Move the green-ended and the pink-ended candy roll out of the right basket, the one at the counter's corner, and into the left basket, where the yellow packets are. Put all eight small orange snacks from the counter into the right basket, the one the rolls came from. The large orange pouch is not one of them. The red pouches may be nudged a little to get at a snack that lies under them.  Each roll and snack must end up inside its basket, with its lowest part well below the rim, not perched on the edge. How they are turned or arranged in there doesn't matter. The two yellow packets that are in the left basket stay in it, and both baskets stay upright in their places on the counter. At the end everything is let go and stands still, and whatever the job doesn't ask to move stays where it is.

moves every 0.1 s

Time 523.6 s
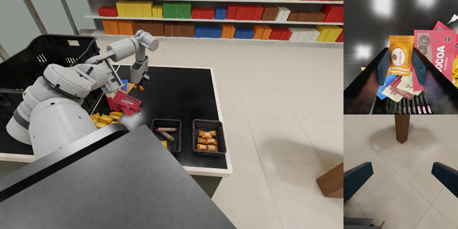C546 R664695237556568546564500423094e566640154 L451654457484599505472500404030e426581397 E552546

L543487463500499498490
L544498459499499498490
L545501457499499498490
L544501457500498498490
L545501457500499497490
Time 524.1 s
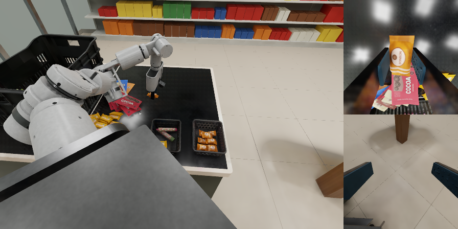C546 R664695237556568546564500423094e566640154 L473652436487599504476501403030e430588395 E552546

L546501456499499497490
L545501456499498498490e530522491
L546501456499498497490e533522489
L546501457499498497490
L545501457499498497490
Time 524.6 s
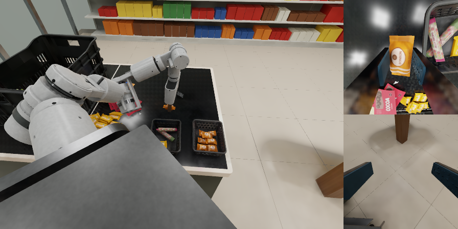C546 R664695237556568546564500423094e566640154 L497653412492600502480500402030e445599390 E552546

L546500456499498497490
L546500456499498497490
L546500457500498497490
L546500457500498497490
L546500455499499498490
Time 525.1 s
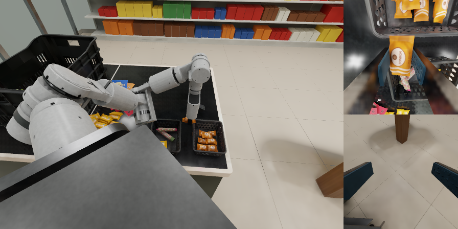C546 R664695237556568546564500423094e566640154 L524653386497600500485500401030e467605379 E552546

L546500455499499498490
L545503458499499498490
L542506459499499498490
L529521472
L517535484
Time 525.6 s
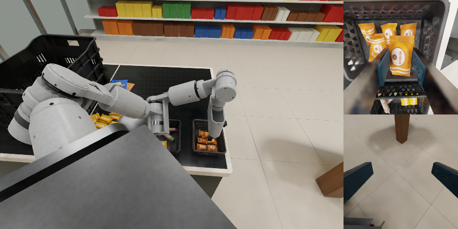C546 R664695237556568546564500423094e566640154 L543659367500600499488500401030e482607368 E552546

L506534493
L501527498
L499514500500500500514
L499503500500500500510
L500501500500500500506
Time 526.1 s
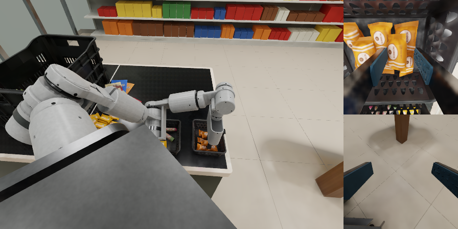C546 R664695237556568546564500423094e566640154 L544668366500600499488499401040e480610366 E552546

hold
hold
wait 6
L500488500500500500505
L500476500500500500505
L500463500500500500528
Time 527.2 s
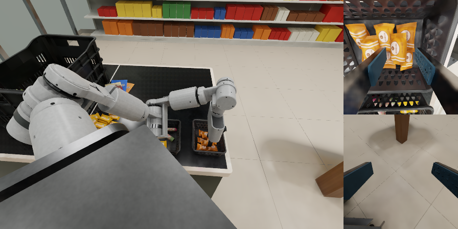C546 R664695237556568546564500423094e566640154 L544664366500600500487500401044e482609367 E552546

L500455500500500500526
L501464500500500500516
L501475500
L501488500
hold
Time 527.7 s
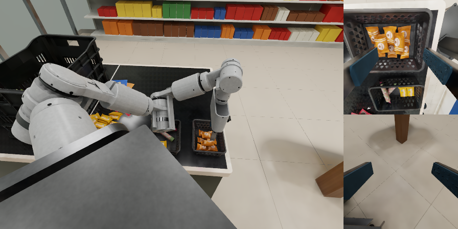C546 R664695237556568546564500423094e566640154 L544647366500600500487500401070e487602368 E552546

hold
hold
hold
hold
hold
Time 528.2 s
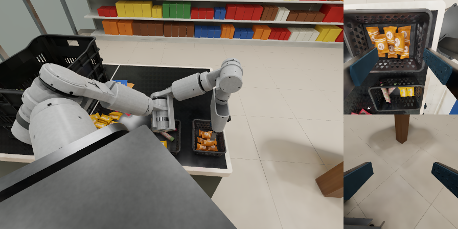C546 R664695237556568546564500423094e566640154 L544647366500600500487500401070e487601368 E552546

hold
hold
hold
hold
hold
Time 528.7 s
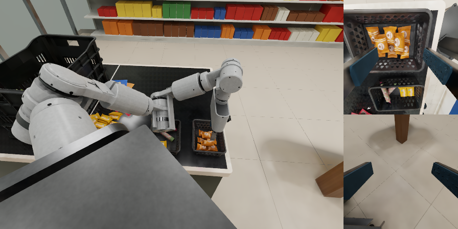C546 R664695237556568546564500423094e566640154 L544647366500600500487500401070e487601368 E552546

hold
hold
hold
hold
hold
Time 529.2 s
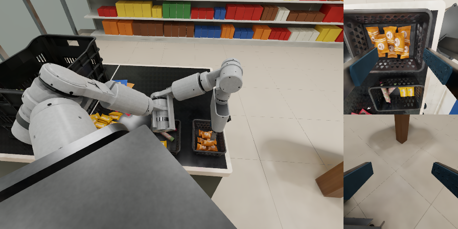C546 R664695237556568546564500423094e566640154 L544647366500600500487500401070e487601368 E552546

done
